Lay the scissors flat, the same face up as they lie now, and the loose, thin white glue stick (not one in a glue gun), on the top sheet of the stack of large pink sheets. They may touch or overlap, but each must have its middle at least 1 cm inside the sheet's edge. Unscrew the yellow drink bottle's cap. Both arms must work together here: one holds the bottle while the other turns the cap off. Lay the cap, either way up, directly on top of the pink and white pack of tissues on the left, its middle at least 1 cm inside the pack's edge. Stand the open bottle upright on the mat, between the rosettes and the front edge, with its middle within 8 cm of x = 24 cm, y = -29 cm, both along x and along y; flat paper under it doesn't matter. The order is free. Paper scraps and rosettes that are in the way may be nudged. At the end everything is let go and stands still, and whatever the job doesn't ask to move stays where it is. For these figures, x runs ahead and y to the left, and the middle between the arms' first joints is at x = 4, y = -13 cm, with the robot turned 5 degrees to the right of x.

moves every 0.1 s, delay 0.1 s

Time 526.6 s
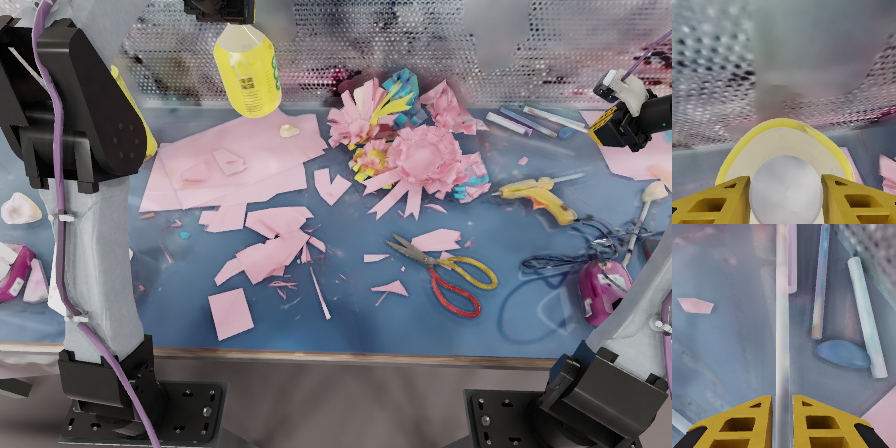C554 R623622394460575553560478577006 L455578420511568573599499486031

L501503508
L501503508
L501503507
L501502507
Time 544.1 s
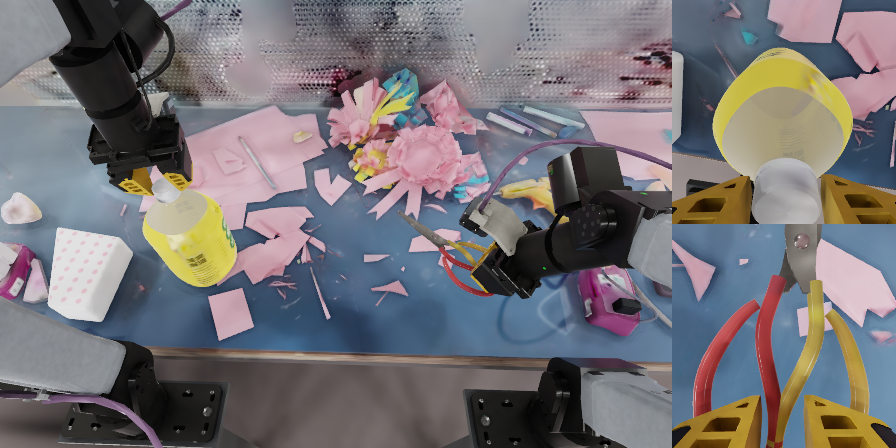C554 R554625320460587530562501579017 L442594333502600503598498521031

L499505497496501500490
L499505497496501500490
R491492509 L499505497497501501490
R483485516 L499505497497501501490
R474481524 L499505497496501501490
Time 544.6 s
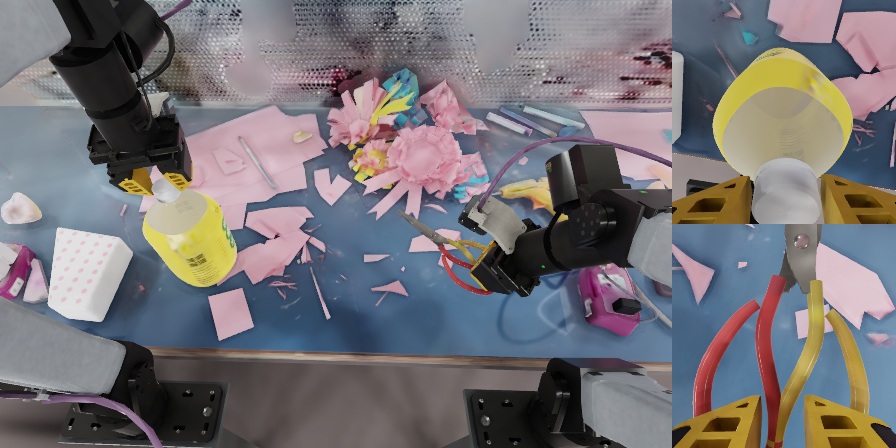C554 R551623322460586531560499580017 L442594333501600503598498521031

R473484528 L500505497496501500490
R473488529498504500490 L500505496496501500490
R473491532499505500490 L500505496496501500490
R472494535500506500490 L499505497496501500490
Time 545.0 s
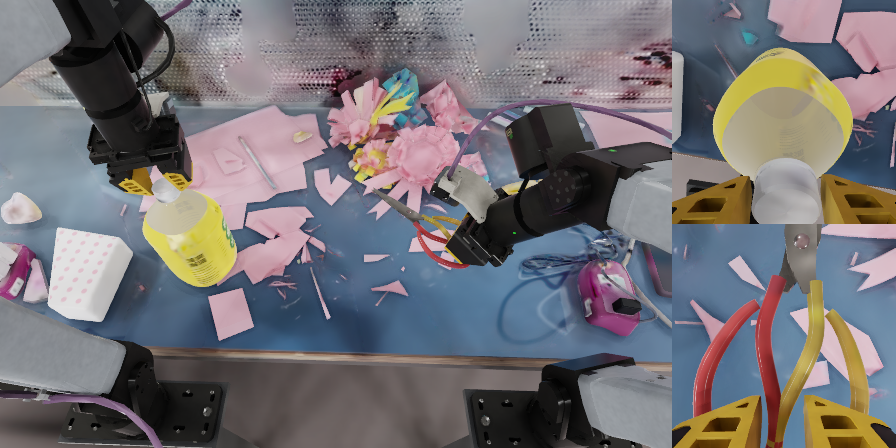C554 R542617329459587529558501581017 L442594333501600503598498521031

R471496537500506500490 L499505497496501500490
R470500538501506500490 L499505497496501500490
R470501539502505500490 L499505496496501501490
R469503539502505500490 L499505497496501501490
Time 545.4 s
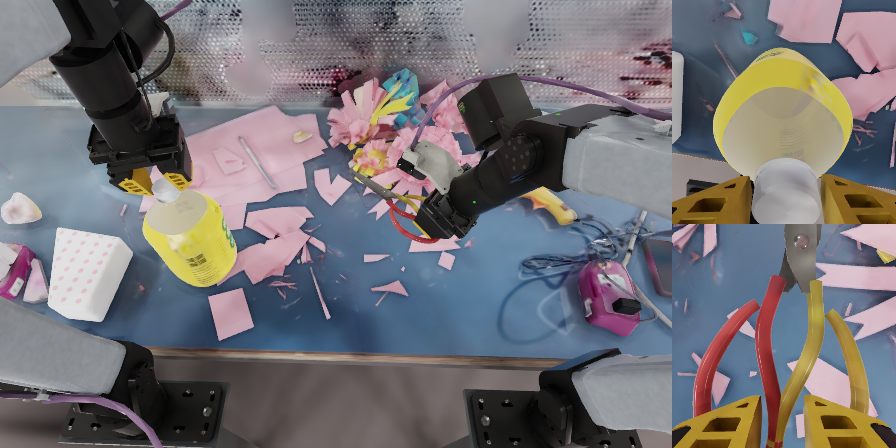C554 R531615339460587528560502580017 L442594333501600503598498521031

R469504540502505500490 L499505497496501501490
R468504541503505500490 L500505496496501500490
R468505540503505500490 L500505496496501500490
R468505540503505500490 L500505496496501500490
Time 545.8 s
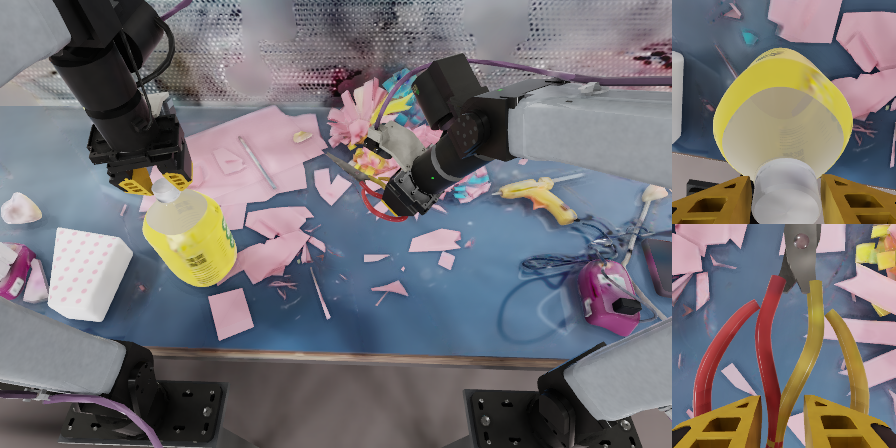C554 R520615349460587529562502578017 L442594333501600503598498521031

R468506540502505499490 L499505496496501500490
R468506539502504499490 L499505496496501500490
R468507539502504499490 L499505496496501501490
R469509536501504499490 L499505497496501501490
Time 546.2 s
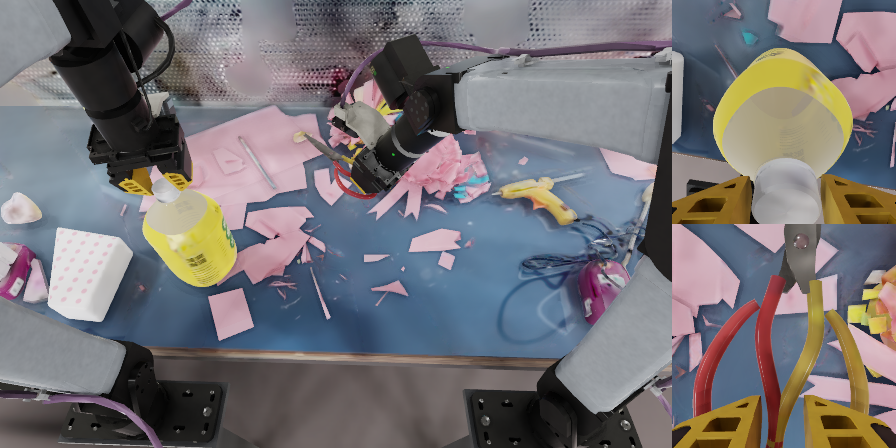C554 R510614359460587531564501577017 L442594333501600503598498521031

R470511535500504499490 L499505496496501500490
R471513533499504498490 L500505496496501500490
R472515532498504497490 L500505496496501500490
R472516530498504497490 L499505496496501500490
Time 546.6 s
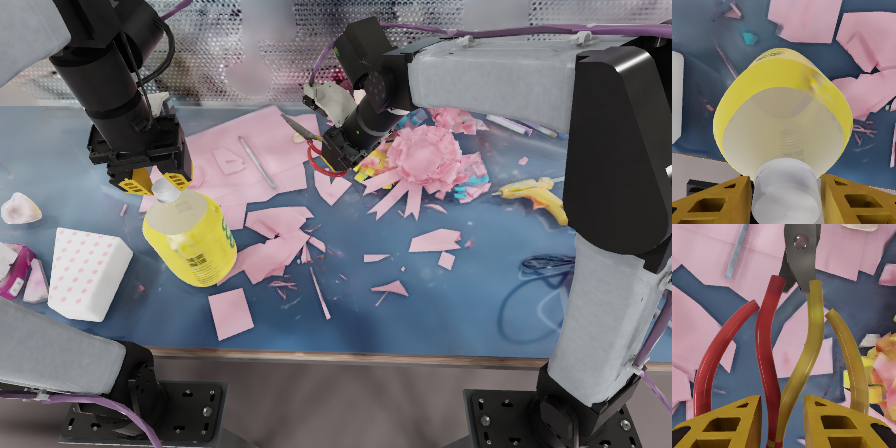C554 R498613370459585533565501576017 L442594333501600503598498521031

R473517530498504496490 L499505497496501500490
R473519529497504496490 L499505496496501501490
R474520529497504496490 L499505496496501501490
R475527528497504496490 L499505496496501500490
